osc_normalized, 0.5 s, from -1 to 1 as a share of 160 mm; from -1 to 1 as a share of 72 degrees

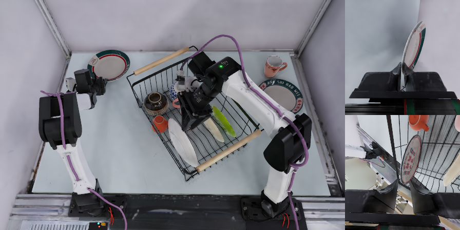R 224 -16 213, -14 51 -85, 42 -75 -52, 34. L 535 351 54, 83 10 -55, 56 -5 83, 5. Camera -176 13 958, 51 3 -86, 2 -100 -2

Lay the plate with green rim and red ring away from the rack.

[-0.083, 0.053, -0.183, -0.017, 0.019, 0.003, 0.19, -0.020, -0.002, -0.143, -0.006, 0.009, 0.002, 1.00]
